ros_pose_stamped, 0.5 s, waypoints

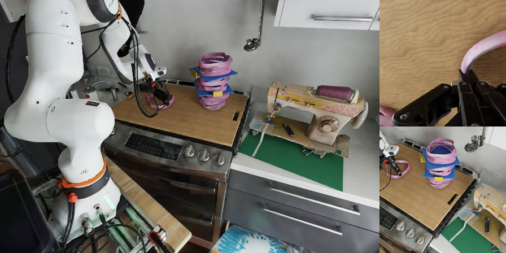R 558 266 88, 26 -26 -93, 2 96 -27, 6. Camera -78 -518 646, 59 56 -59, 68 -73 -2
pose: {position: {x: 0.5581, y: 0.2662, z: 0.0879}, orientation: {x: -0.007, y: 0.982, z: -0.135, w: 0.131}}
gripper: {position: 0.0058}

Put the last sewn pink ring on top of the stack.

pose: {position: {x: 0.5566, y: 0.2625, z: 0.1320}, orientation: {x: -0.002, y: 0.982, z: -0.139, w: 0.128}}
gripper: {position: 0.0000}
